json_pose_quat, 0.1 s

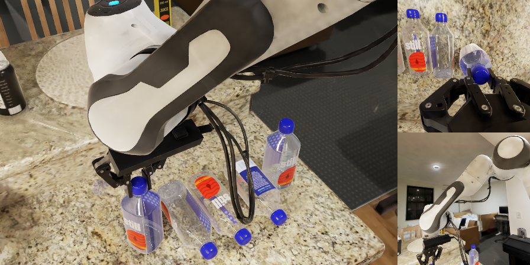R 502 262 165, -1 0 -100, 0 100 0, 31. Camera 23 421 741, 64 -38 -67, -51 -86 0
{"arm": {"position": [0.502, 0.262, 0.165], "rotation": [0.003, 0.002, -1.000, -0.002], "gripper": 0.031}}

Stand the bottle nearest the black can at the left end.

{"arm": {"position": [0.497, 0.260, 0.166], "rotation": [0.000, 0.002, -1.000, -0.004], "gripper": 0.000}}
